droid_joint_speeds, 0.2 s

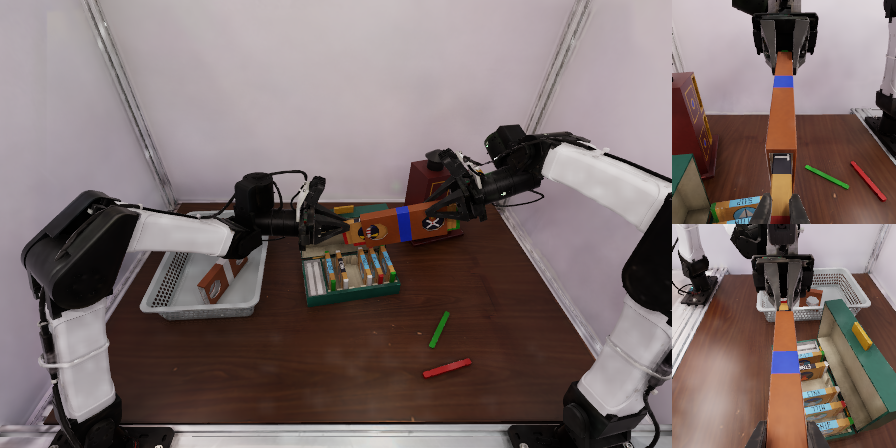R joints 11 100 94 -62 -64 -65, 337 -182 279, 0 91 -41, 100 0 0, 21. L joints -35 110 69 35 54 6, 336 -6 236, 1 -100 -6, -100 -1 -1, 12. Camera -176 10 659, 77 0 -63, 0 -100 0

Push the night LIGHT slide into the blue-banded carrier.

[0.01, 0.00, -0.01, 0.02, -0.01, 0.01, 1.00, -0.05, 0.03, 0.06, 0.05, -0.04, -0.02, 1.00]
